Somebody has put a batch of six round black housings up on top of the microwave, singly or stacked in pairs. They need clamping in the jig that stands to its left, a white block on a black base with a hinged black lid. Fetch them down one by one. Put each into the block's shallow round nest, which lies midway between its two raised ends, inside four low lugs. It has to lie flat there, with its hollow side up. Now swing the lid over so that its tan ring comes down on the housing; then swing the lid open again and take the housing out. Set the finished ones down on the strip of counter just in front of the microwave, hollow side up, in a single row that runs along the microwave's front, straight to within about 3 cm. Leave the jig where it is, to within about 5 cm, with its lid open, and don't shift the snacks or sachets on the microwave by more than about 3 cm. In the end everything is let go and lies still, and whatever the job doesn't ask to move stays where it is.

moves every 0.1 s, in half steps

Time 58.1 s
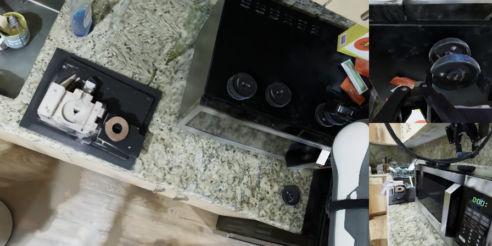C571 R633663302509591540403499524061e569610171

R420438485500492497490
R373466492497488497490
R343488495496486496490
R328504493496486496490
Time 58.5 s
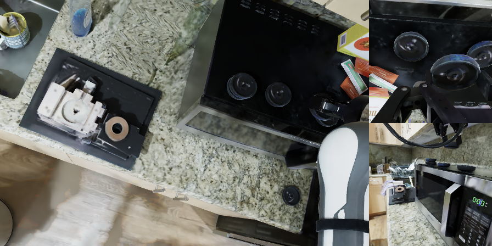C571 R614656302505591541401498515061e565607165

R326508492497488497490
R330508491499488496490
R336506491500488494490
R339504494503488494490
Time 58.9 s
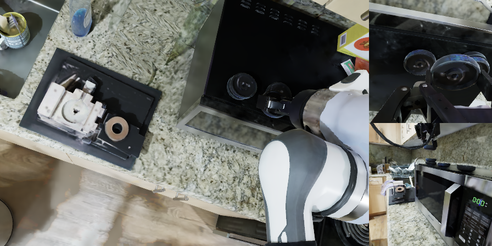C571 R584657302500592539400498505061e560605159

R339504496503488494490
R340502498503488494490
R342502502503488494490
R343504506503488494490
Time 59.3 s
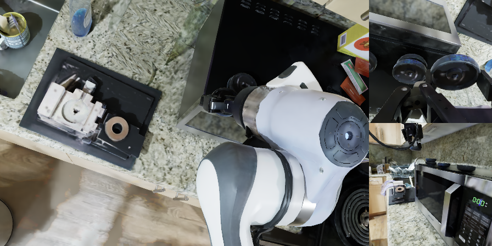C571 R556657301496592538400498494061e557605156

R343508509504488496490
R347524514504486496490
R352538519504484496490
R365564527504482496490
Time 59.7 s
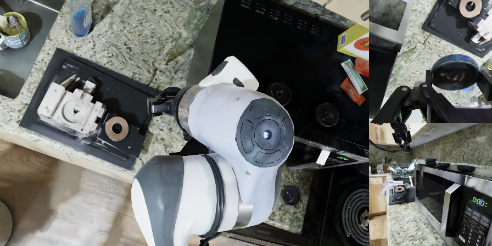C571 R530659300492592537402498482061e554605157

R375584534504480496490
R387604539506478497490
R397616540507476496490
R404622542507472496490
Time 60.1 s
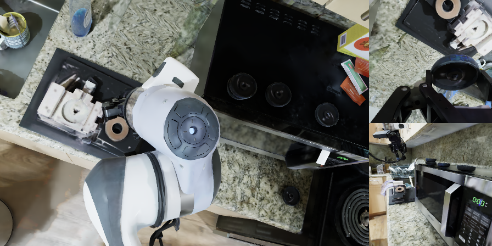C571 R511674303487592536405498470061e551607164

R407626539506470497490
R407624539507470499490
R403624537506470500490
R400624537506470500490
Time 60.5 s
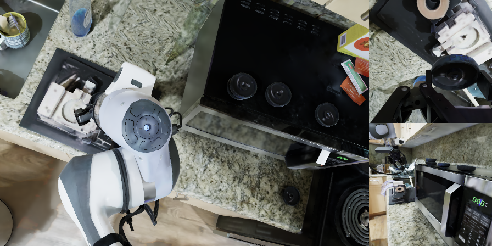C571 R497693306482592535411500455061e547611173

R397622537506470503490
R411614538504474502490
R424606539503480503490
R447590537501486501490
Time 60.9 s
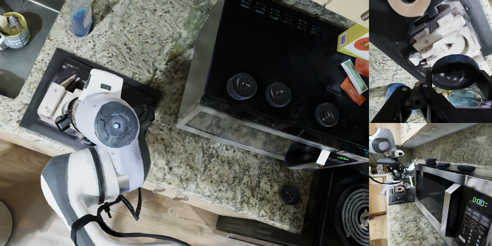C571 R484711307478592532418500443061e544616183

R462576536501492501490
R475562532
R481552529503498500490
R485542525
